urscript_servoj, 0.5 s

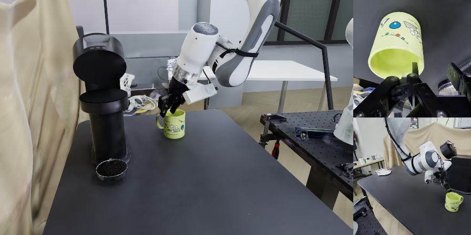R joints 8 34 -29 -124 -30 176 69, 603 -237 117, 28 -38 -88, 81 59 0, 42. Camera 719 602 460, -16 -90 -39, -98 17 0
servoj([0.1408, 0.5945, -0.5141, -2.1608, -0.5215, 3.0648, 1.2098])
rq_move(128)

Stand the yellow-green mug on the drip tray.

servoj([0.1348, 0.5436, -0.5273, -2.2144, -0.5427, 3.0773, 1.1801])
